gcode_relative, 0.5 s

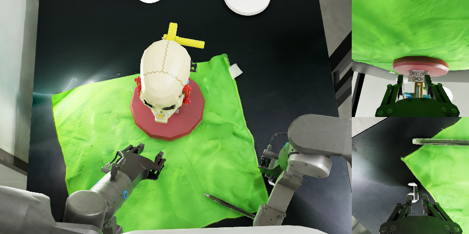R 243 -191 41, 0 1 -100, 40 92 0, 18. L 291 68 68, 57 -35 -74, 43 90 -10, 37. Camera 105 19 891, 30 -1 -95, -3 -100 0

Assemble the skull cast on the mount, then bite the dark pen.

T1 G91 G1 X0.3 Y-0.1 Z-8.5 A-0.1 B-0.5 C0.0 S18.9
T2 G91 G1 X0.0 Y0.0 Z0.0 A0.0 B0.0 C0.0 S36.1
